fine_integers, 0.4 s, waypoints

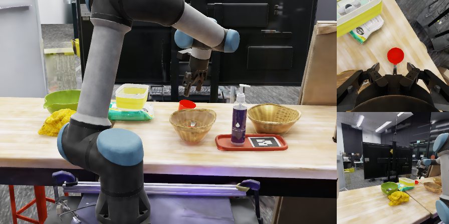R 551 -310 99, 14 14 -98, 71 -71 0, 85. Camera -909 17 563, 93 -14 -35, -15 -99 0
55082,-31034,9943,-28149,-11690,-2796,8485

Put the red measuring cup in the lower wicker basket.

57951,-29637,2595,-28236,-11351,-2896,8500
